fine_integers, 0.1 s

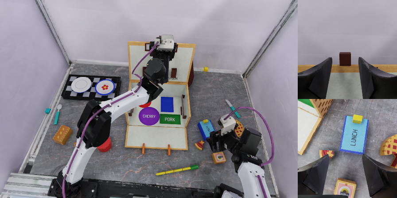R 266 -299 92, 75 38 -55, 47 -88 4, 66. L 555 -23 379, 94 3 34, 3 -100 0, 50. Camera -83 -12 884, 55 3 -83, 8 -100 2
26605,-29934,9192,-25158,-6592,-13714,6557,55547,-2296,37892,-17928,-312,-25496,5001

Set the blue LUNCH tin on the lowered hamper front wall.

28401,-30593,8266,-25413,-4594,-14820,6628,55547,-2296,37893,-17934,-300,-25483,4966
